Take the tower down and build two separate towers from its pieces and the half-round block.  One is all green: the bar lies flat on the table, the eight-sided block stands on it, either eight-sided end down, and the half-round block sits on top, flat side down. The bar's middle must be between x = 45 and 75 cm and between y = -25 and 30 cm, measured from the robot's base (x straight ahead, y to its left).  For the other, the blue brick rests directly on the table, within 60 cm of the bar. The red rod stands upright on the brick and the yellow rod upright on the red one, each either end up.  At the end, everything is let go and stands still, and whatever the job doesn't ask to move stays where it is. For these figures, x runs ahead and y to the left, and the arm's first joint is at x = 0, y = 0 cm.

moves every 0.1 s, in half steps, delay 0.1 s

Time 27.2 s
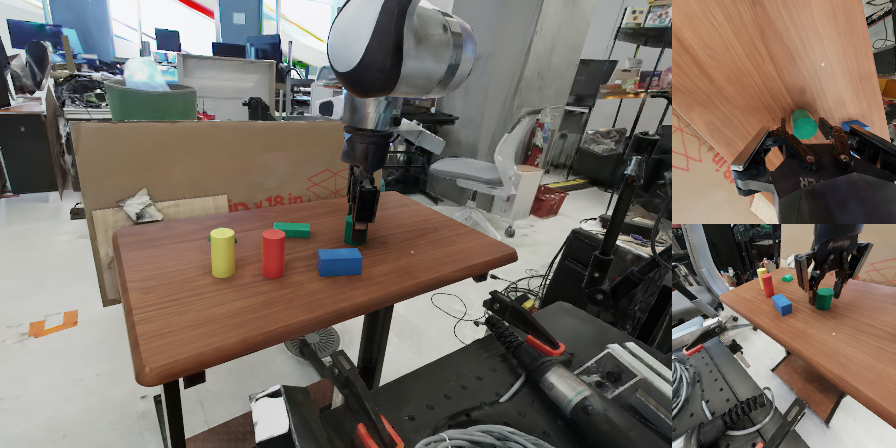C524 R513569386500600500508500400057e561425314

R502496500
hold
hold
hold
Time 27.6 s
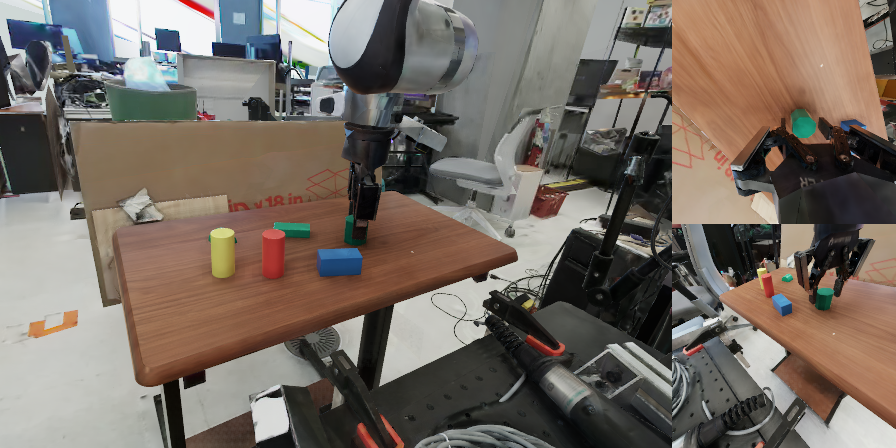C524 R513568385500600501508501400057e562425313

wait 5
R498502500498500499460
R498502500498500499460
R498500500498500499460
R498500500498500499460
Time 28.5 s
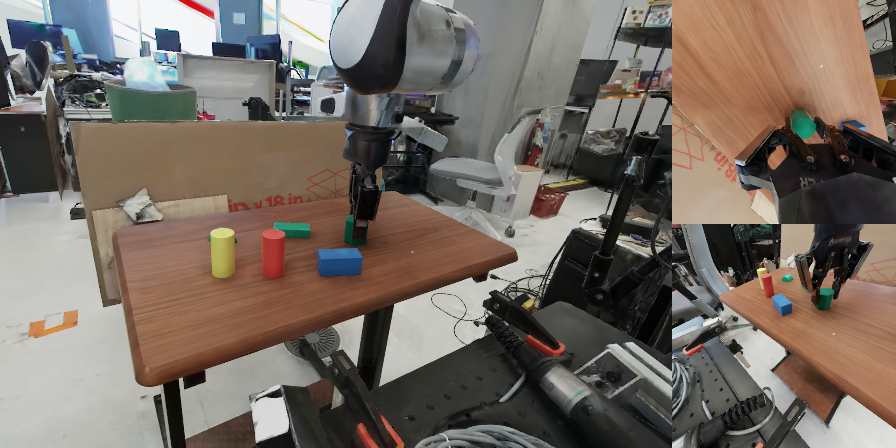C524 R513568385500600501508501400038e562425313

R498486500498500499463
R496472501498500500463
R476454502500506500463
R455436502500512500490
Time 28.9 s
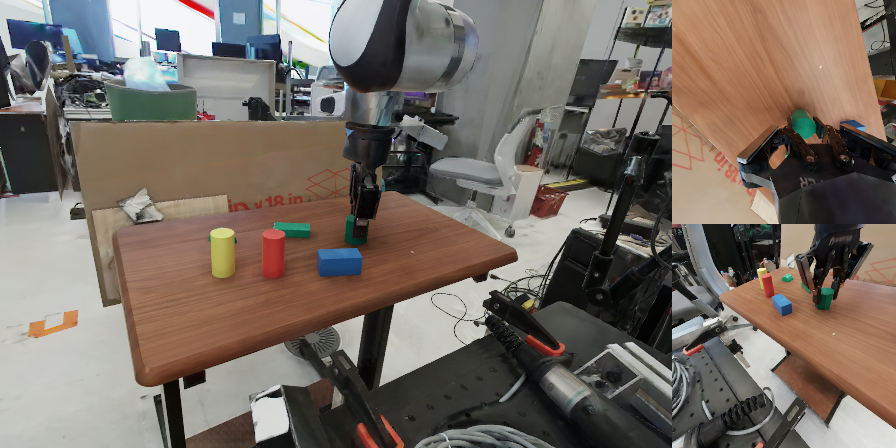C524 R513567386501600500507500400038e562424313

R417434503500522500490
R386440504500530500490
R371464503499530502490
R371486503499528502490
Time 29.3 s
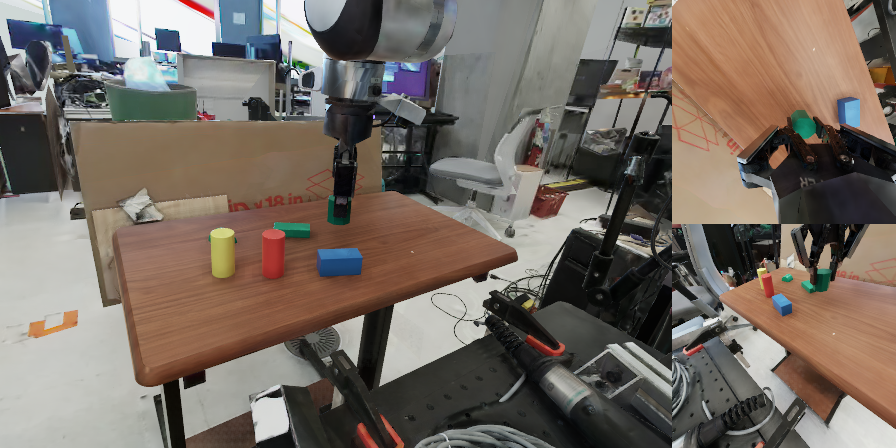C524 R501558386501600501495501400038e559423310

R399514505497518503490
R422534510497512503490
R454544513496506501490
R475544514
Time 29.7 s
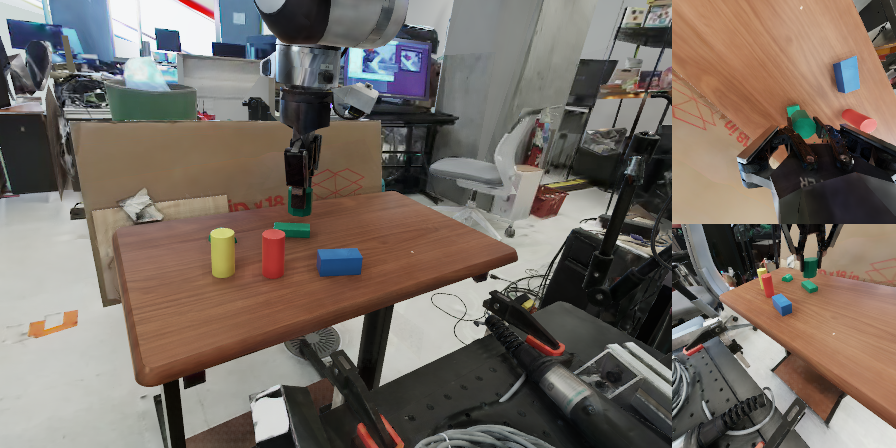C524 R488559385501600501488501401038e554426311

R487536513
R491526512
R489514513
R488508511
